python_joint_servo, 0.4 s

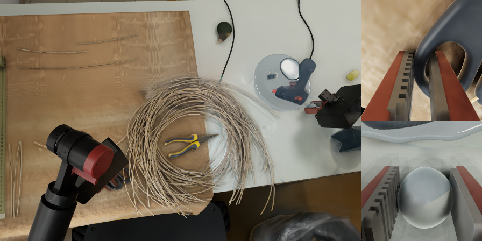R joints 135 -49 -103 -63 54 91 -42, 493 -498 16, 29 20 -93, 57 -82 0, 25. L joints -109 -115 118 -90 -6 124 -75, 341 134 15, -23 -17 -96, 60 -80 0, 8. Camera 292 71 792, 25 -18 -95, -14 -98 15
right.servo_j([2.361, -0.857, -1.789, -1.105, 0.936, 1.596, -0.728])
right.gripper.move(0.025)
left.servo_j([-1.902, -2.001, 2.060, -1.569, -0.102, 2.159, -1.316])
left.gripper.move(0.008)

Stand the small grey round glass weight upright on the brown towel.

right.servo_j([2.376, -0.848, -1.783, -1.135, 0.939, 1.639, -0.708])
right.gripper.move(0.015)
left.servo_j([-1.903, -1.970, 2.034, -1.619, -0.116, 2.198, -1.290])
left.gripper.move(0.000)
